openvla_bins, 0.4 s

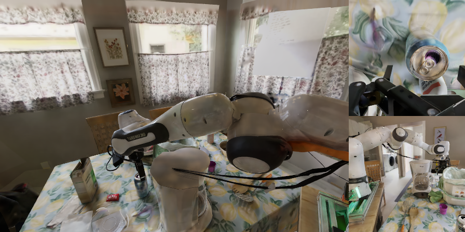R -172 302 725, 10 93 35, -43 -28 86, 88. Camera 663, -7 -93 -36

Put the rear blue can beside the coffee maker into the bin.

129 138 131 128 127 128 255
